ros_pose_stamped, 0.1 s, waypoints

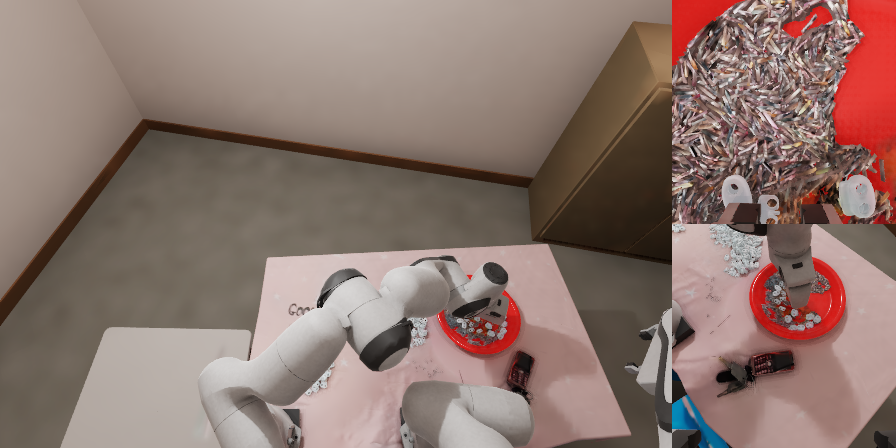R 113 -625 370, 21 24 -95, 74 -67 0, 78. L 334 -388 31, 0 1 -100, -43 -90 -1, 19. Camera -107 20 1199, 57 1 -82, -1 -100 -2
right_pose: {position: {x: 0.1126, y: -0.6246, z: 0.3698}, orientation: {x: -0.902, y: -0.401, z: -0.148, w: 0.066}}
right_gripper: {position: 0.0780}
left_pose: {position: {x: 0.3342, y: -0.3881, z: 0.0308}, orientation: {x: -0.975, y: 0.223, z: 0.001, w: 0.003}}
left_gripper: {position: 0.0186}

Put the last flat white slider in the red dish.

right_pose: {position: {x: 0.1129, y: -0.6240, z: 0.3692}, orientation: {x: -0.901, y: -0.401, z: -0.151, w: 0.066}}
left_pose: {position: {x: 0.3356, y: -0.3860, z: 0.0327}, orientation: {x: -0.975, y: 0.224, z: 0.001, w: -0.001}}
left_gripper: {position: 0.0206}
